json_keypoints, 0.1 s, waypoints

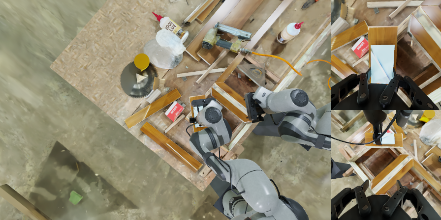R 330 -106 246, 19 20 -96, 73 -69 0, 88. L 464 73 146, -1 0 -100, -71 -71 0, 66. Camera 583 227 1494, 5 -5 -100, -77 -64 0
{"right": {"points": [306.8, -130.2, 361.5, 290.4, -69.5, 245.9, 368.9, -143.5, 246.3]}, "left": {"points": [465.6, 72.5, 265.6, 433.9, 42.3, 145.8, 495.0, 103.3, 145.4]}}

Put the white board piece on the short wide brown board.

{"right": {"points": [306.8, -130.2, 361.5, 290.3, -69.5, 245.9, 368.9, -143.4, 246.2]}, "left": {"points": [466.8, 72.7, 264.1, 449.4, 55.8, 144.3, 482.4, 89.1, 144.0]}}
